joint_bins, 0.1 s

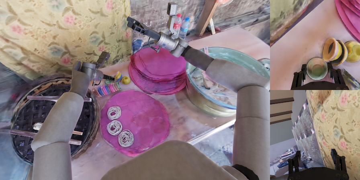R joints 86 49 -94 -65 122 -9 56, 608 -160 404, 40 79 46, 91 -31 -27, 72. L joints -87 -4 108 -24 -92 45 -20, 673 -30 31, 40 -39 -83, -65 -76 4, 51. Camera 105 32 711, 51 -22 -83, -39 -92 0

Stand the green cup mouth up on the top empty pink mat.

128 128 128 128 128 128 128 255 128 128 128 128 128 128 128 161
